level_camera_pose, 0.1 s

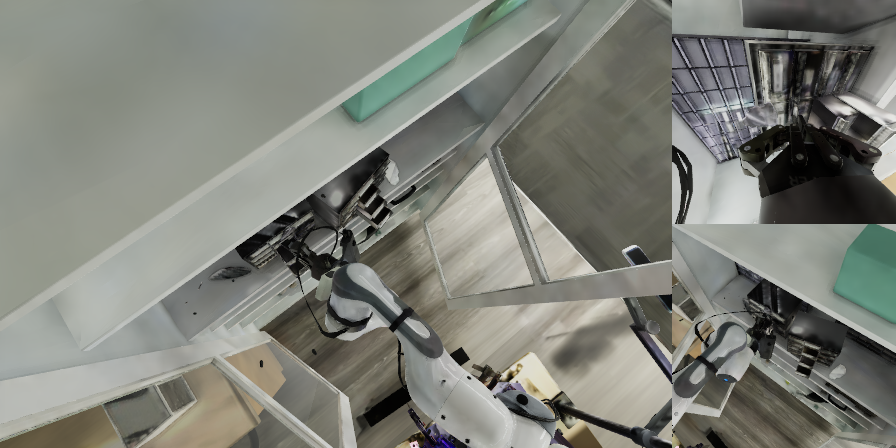R -131 988 192, -78 32 54, 19 94 -28, 8. Camera 1124, 0 97 24, 100 0 0
R467747298422532554519594472008

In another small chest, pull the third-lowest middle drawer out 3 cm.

R471747294422533553521594473000
